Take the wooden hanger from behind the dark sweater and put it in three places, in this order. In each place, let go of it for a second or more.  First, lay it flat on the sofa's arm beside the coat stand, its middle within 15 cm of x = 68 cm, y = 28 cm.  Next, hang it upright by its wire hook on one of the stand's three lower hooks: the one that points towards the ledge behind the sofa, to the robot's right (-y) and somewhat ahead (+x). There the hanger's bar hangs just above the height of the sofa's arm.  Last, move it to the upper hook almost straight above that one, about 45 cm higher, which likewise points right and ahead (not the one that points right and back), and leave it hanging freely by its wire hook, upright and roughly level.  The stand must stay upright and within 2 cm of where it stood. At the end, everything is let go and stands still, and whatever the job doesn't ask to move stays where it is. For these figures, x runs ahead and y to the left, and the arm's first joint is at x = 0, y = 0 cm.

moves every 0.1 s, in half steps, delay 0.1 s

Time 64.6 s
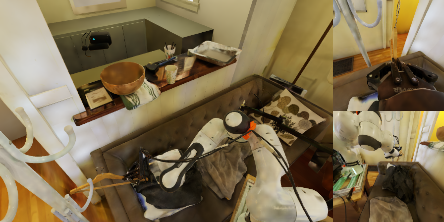C543 R438720360410541485482498598012e584645383

R492334494501492498490
R499336492503492497490
R504340495503494497490
R504342498503494497490
R504346501503494497490
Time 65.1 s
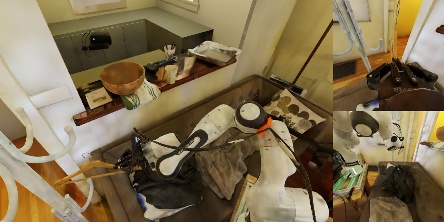C543 R433690360410540481478498598012e588627378

R502346504503494497490
R500344510
R494338516504498498490e537410443
R492334519504498498490e531414440
R490332518506496499490
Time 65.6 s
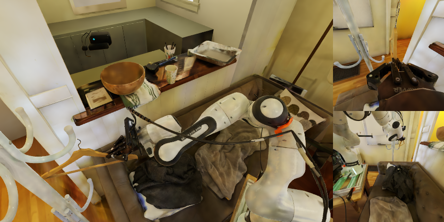C543 R431665359412541477475500597012e593613371

R489330519507496501490
R489332522506496502490
R490332525
R496348515503498503490e515446445
R503362503e516448443
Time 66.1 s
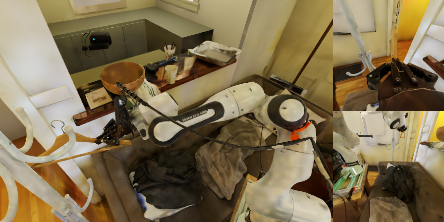C543 R427638358413542475471499596012e595602362

R516398477503498503490
R529426456506498502490
R527456470
R534474468
R536482470502500504490
